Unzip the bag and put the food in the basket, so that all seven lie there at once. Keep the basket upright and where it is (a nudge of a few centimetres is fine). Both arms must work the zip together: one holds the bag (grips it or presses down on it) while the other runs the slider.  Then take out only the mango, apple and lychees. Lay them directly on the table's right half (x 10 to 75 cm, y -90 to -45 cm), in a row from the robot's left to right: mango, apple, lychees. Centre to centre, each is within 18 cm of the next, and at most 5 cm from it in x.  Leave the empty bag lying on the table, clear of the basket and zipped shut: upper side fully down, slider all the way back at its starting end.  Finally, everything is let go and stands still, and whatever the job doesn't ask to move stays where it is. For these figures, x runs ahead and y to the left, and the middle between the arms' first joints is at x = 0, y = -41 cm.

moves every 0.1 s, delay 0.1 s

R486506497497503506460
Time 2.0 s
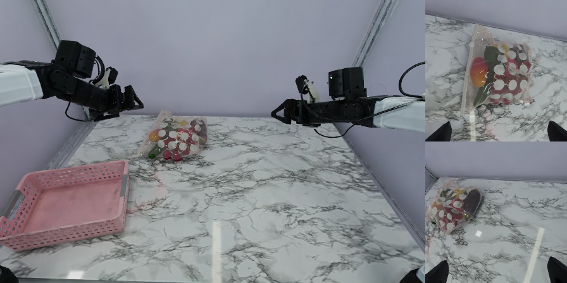C541 R562593389444552564583536543095 L444589386537568563591459491094

R473511494493507512460
R473511495493507512460
R464508496493509516480
R463506499494511518486
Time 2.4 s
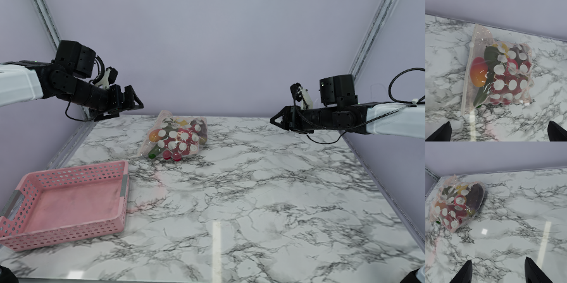C541 R555598386442553562581546536039 L444589386537568563591459491094

R470504501495511517500
R467506500494512518500
R465505501494513520500
R471501502496512517500
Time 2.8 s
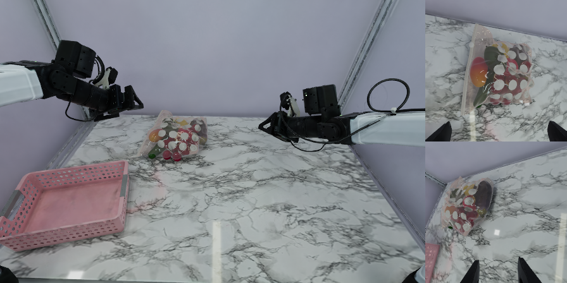C541 R547602384441551562578558526036 L444589386537568563591459491094

R466504500495512519500
R465504501494514520500
R471501502495512518500
R466504500494512519500
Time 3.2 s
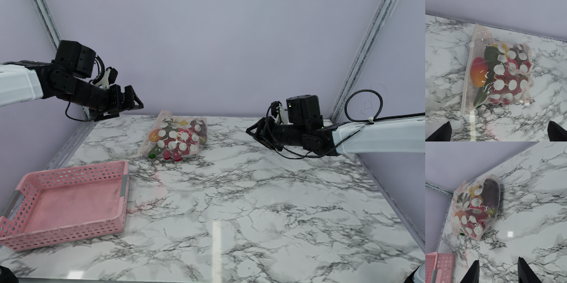C541 R536606382440548564571570513036 L444589386537568563591459491094

R466503500494514520500
R471501501495513518500
R467503498494513519500
R466503499494514521500
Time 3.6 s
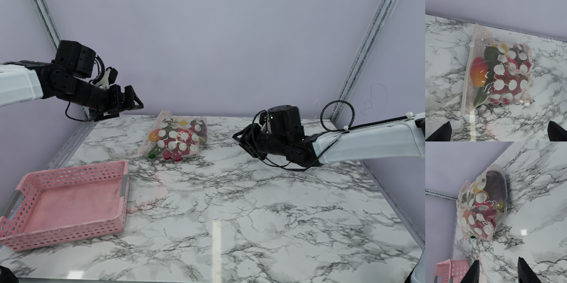C541 R525612379440546565560580499036 L444589386537568563591459491094

R472500502496513519500
R467501500495513520500
R464498501494514522500
R469492504496512520500
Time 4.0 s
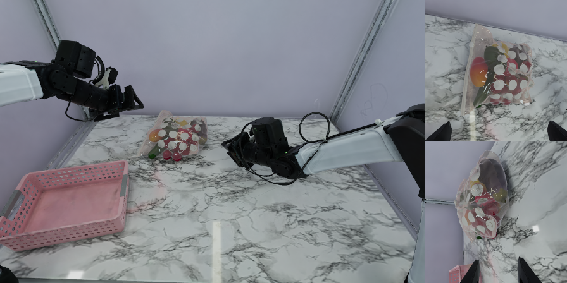C541 R517619376441545567549586485036 L444589386537568563591459491094

R464493505496513522500
R464492508496514524500
R471487510498513521500
R474494511500509516500
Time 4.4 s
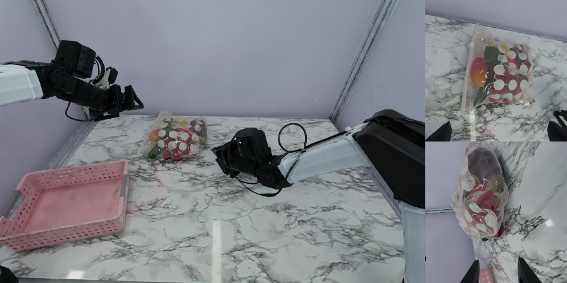C541 R509623375442543569537590474036 L444589386537568563591459491094

R480495513502507512500
R481495516504505510500
R483497514505504508500
R485495511505503507500
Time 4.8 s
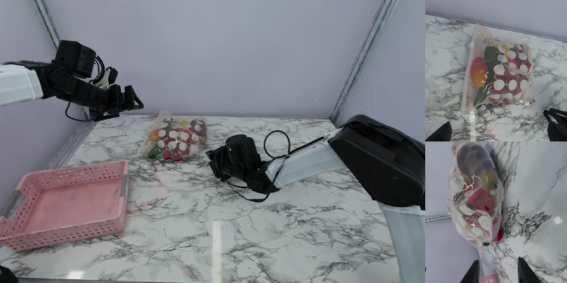C541 R504629376443542571530591470036 L444589386537568563591459491094

R486491511505502507500
R486488511505502507500
R487486510506502507500
R487487510505502506500
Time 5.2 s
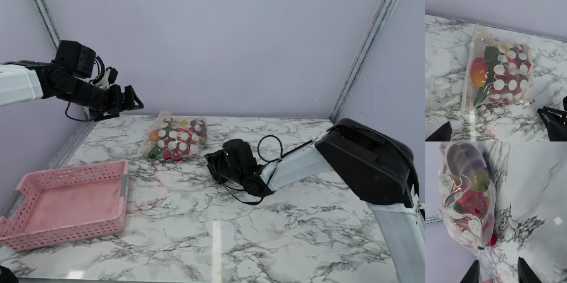C541 R503633378443542571529591469036 L444589386537568563591459491094

R488489509505501506500
R488489509505501506500
R489487508505501506500
R490484508505501505500
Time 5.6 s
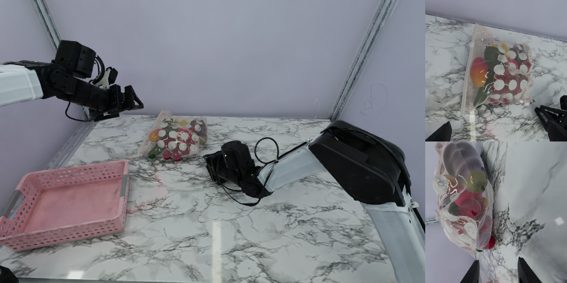C541 R502636379443541571528591470036 L444589386537568563591459491094

R490481507505501506500
R490480507505501506500
R491481507505501505500
R491482507504501505500
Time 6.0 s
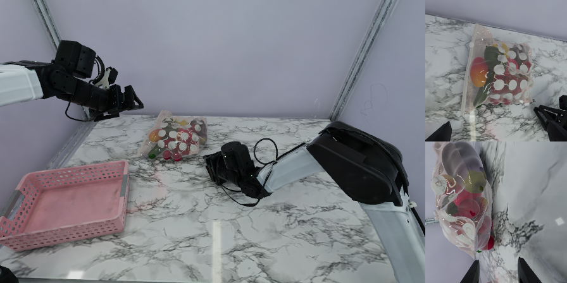C541 R502635379443541572528591470036 L444589386537568563591459491094

R492484506504501505500
R495490503503501503500
R498497500
R499502499
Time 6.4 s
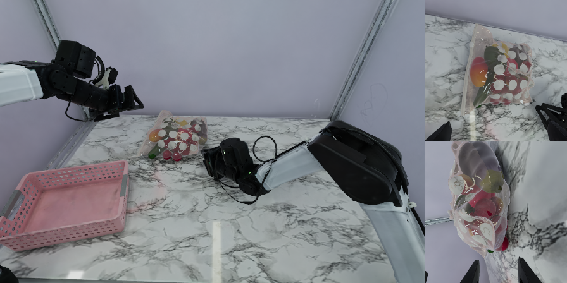C541 R500630381442535574524594474036 L444589386537568563591459491094

R500502499
hold
hold
hold
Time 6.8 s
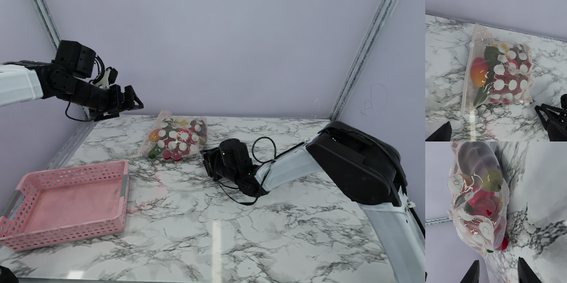C541 R500631381442535574524594474036 L444589386537568563591459491094

R496502506
R492503511
R489504515
R491508514
R495511511497500498500
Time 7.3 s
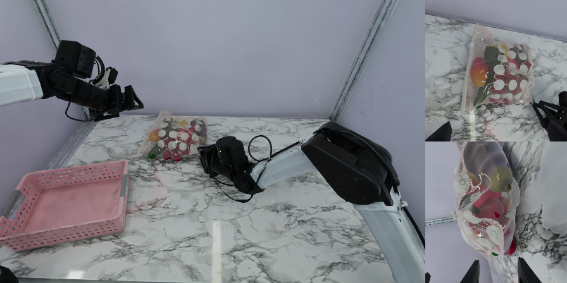C541 R495630384441532575521595476036 L444589386537568563591459491094

R499511507497500497500
R501510506497500497500
R500510506497500497500
R499509508497500498500
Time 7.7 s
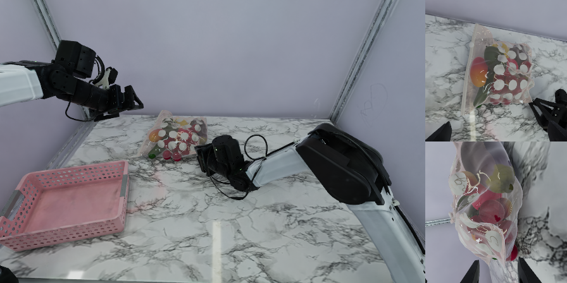C541 R494631386442533574522594475036 L444589386537568563591459491094

R498509509497500498500
R500510508497500498500
R501509505497500497500
R503509503497499497500
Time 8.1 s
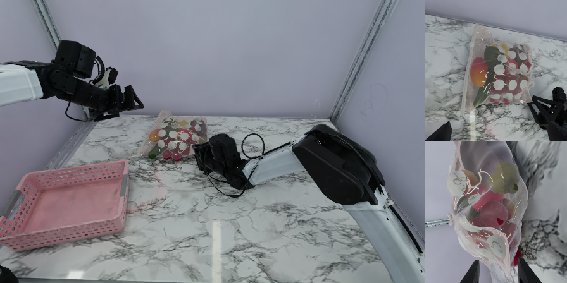C541 R492631388442533574522595475036 L444589386537568563591459491094

R503508502497499498465
R504507502498499498465
R503505502498499498481
R503504502499499499488
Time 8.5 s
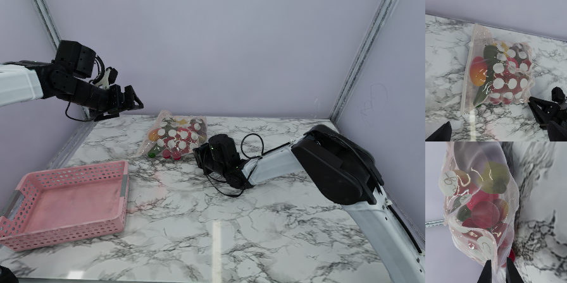C541 R492632388442534574522594474014 L444589386537568563591459491094

R503504502499499499488
R503504502499499499488
R502504501
R501504500
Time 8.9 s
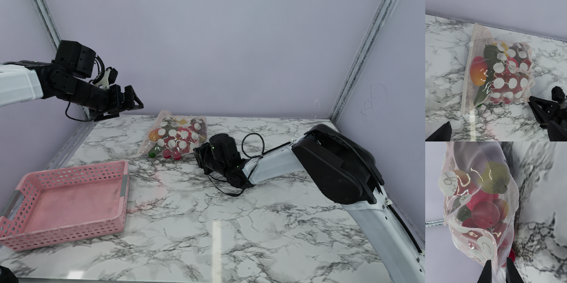C541 R492632388441534573522594474014 L444589386537568563591459491094

R501504500
R501503500
R501503500
R501502499
R501502499
R501502499
R501502499
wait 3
R504501496 L504502500503507502460
